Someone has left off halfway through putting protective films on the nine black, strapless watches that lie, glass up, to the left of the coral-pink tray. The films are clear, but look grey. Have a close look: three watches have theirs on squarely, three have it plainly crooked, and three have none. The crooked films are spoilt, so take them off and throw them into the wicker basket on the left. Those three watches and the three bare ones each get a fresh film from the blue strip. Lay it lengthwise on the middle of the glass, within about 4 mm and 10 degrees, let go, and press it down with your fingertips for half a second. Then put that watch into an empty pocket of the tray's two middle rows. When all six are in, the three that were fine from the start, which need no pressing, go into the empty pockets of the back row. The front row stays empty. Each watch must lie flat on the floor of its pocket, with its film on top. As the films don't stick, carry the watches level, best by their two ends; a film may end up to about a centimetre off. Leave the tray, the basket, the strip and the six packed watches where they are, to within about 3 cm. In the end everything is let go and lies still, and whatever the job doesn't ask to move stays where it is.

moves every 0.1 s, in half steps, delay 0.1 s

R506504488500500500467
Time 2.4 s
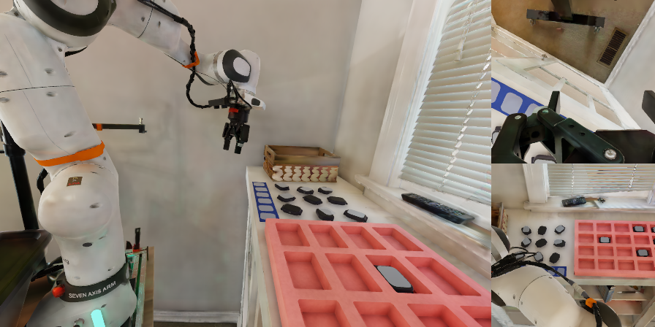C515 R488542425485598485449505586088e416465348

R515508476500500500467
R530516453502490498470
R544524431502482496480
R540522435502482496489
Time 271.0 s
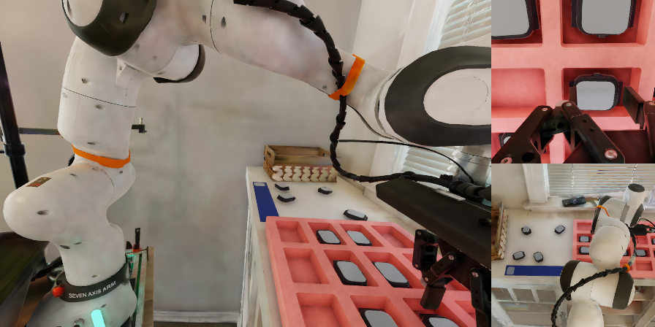C515 R570565295500600501499499600054e459476338

R501444530
R504456558498502500492
R506472578496502502492
R505486584496504502495
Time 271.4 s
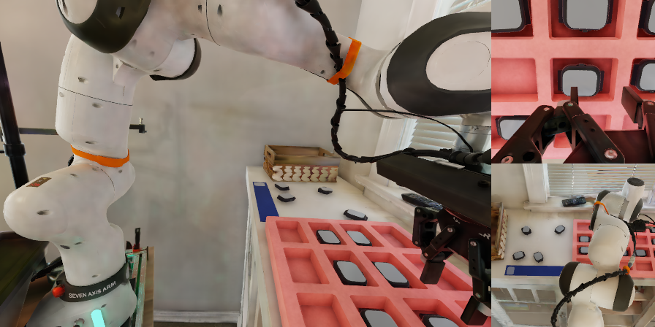C515 R571558301501600502498498600048e457475338

R503496586494504504500
R499502584494504504500
R497504582492504504500
R495504584492504504500
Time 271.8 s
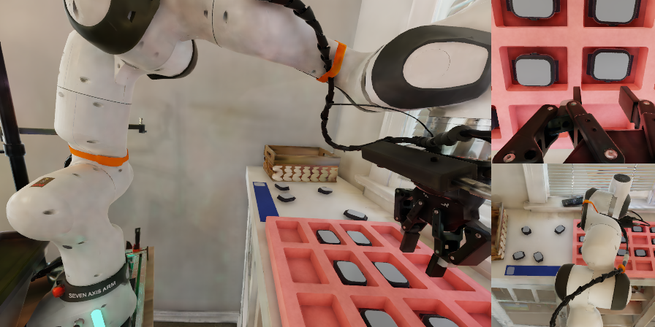C515 R574557316501600503498497600046e456474341

R493504584492504504500
R493504584492504504500
R493504582492504502500
R493504582492502502500
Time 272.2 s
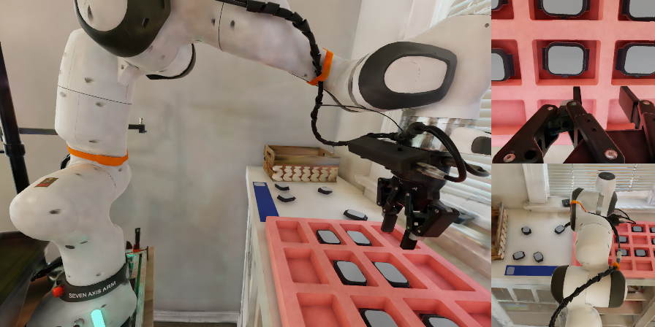C515 R576557333500600503498497600046e456474344

R495504580492502502500
R497504580492504502500
R499504580492504502500
R502502578492504502500
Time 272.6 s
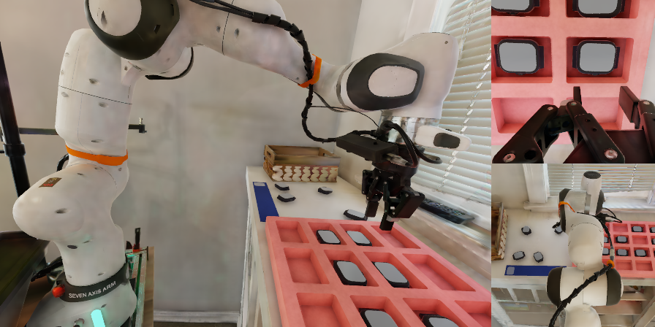C515 R576557347500600504497496600046e456474347

R506502578492504502500
R510502578492504502500
R514504578490504502500
R518506579490504502500
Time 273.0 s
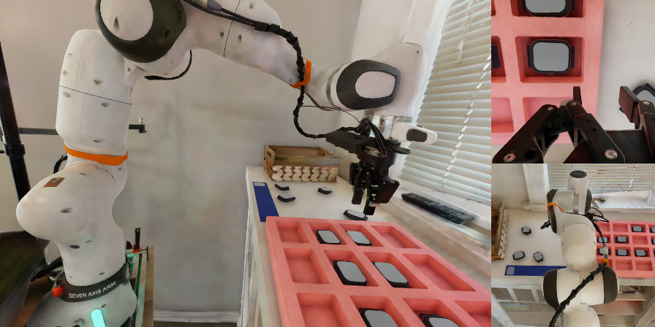C515 R576556362500600505497495600046e456474350

R519510581490504502500
R522510579490504502500
R522512579490504502500
R523510581490504502500
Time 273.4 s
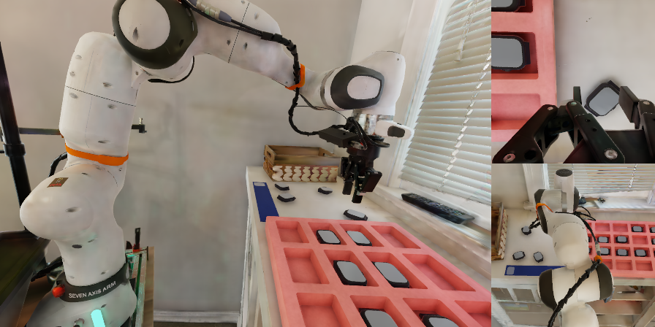C515 R577556377500600505496495600046e459476354

R523510581490504500500
R525510581488504500500
R525512581488504500500
R525512581488504502500
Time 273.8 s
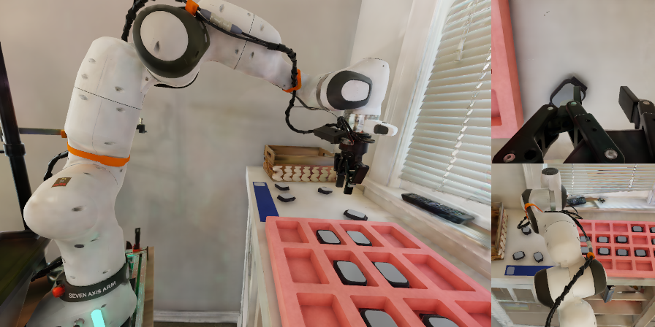C515 R578556391500600505496495600046e462479358

R527512583490504502500
R527512583490504500500
R529512583490504500500
R527514585490504500500
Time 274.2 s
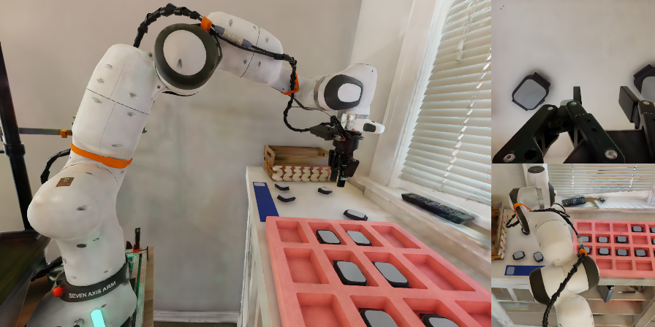C515 R580555405499600505496495600046e466483363

R529516587490504500500
R529518587490504500500
R526518559490506498500
R526528549488506498500
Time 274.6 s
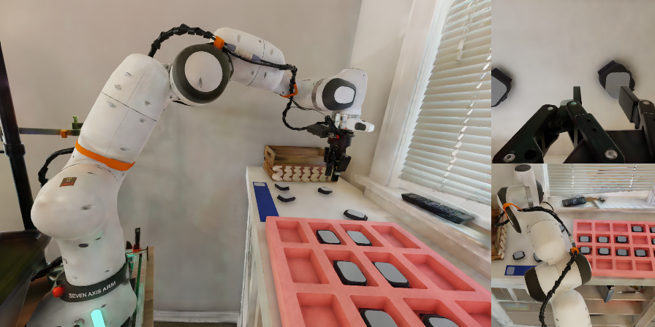C515 R581556419498600505495495600046e471489368

R525536539488504498500
R521540537490504498500
R519536527490504498500
R515540517490504498500
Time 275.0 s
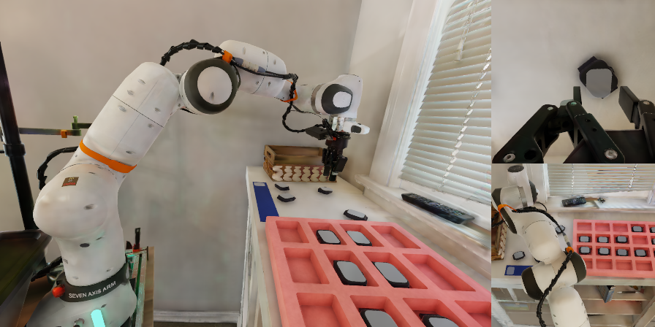C515 R583559425498600504496496600046e474493371

R514538506490504498500
R512538502490504498500
R512536502490504496500
R512536502490504496500
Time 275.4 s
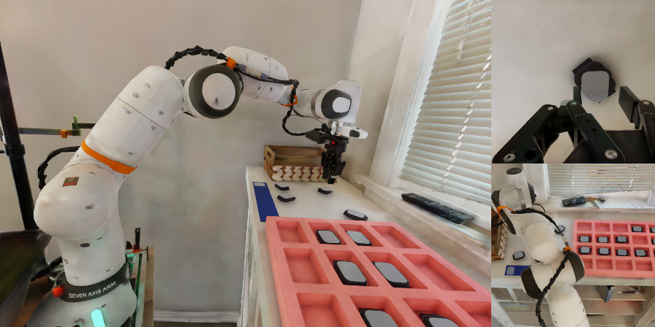C515 R583562426497600504496496600046e475495372

R514536502492504494500
R514534500492504494500
R512532500492504494500
R510532498492504494500
